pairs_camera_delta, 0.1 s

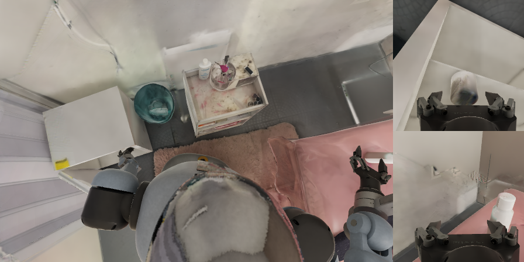R 622 80 713, 49 -67 57, 84 54 -9, 84. L -489 107 1364, -39 -34 86, -74 67 -7, 81. Camera 1684, 0 -16 -99

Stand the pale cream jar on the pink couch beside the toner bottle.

R: position x=+0 y=+0 z=+0 rotation rx=+0.0 ry=+0.0 rz=+0.1 grip=+1 | L: position x=-11 y=-8 z=+11 rotation rx=-0.4 ry=-0.4 rz=-0.9 grip=-5
